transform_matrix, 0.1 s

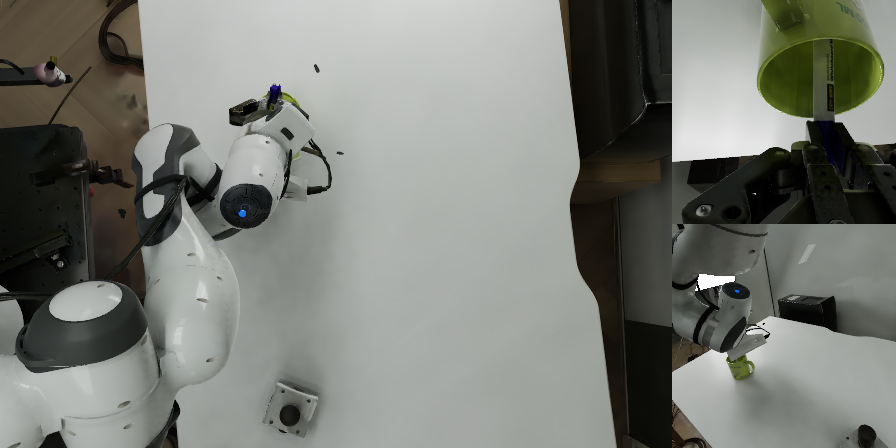R 480 334 128, 10 60 -79, -98 18 2, 15. Camera 572 21 1421, -1 7 -100, 100 -10 -1
matrix: -0.151 -0.984 0.096 0.480 -0.776 0.178 0.605 0.334 -0.612 0.016 -0.791 0.128; gripper: 0.015

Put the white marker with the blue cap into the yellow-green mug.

matrix: -0.140 -0.984 0.108 0.485 -0.773 0.177 0.610 0.337 -0.619 0.002 -0.785 0.121; gripper: 0.000
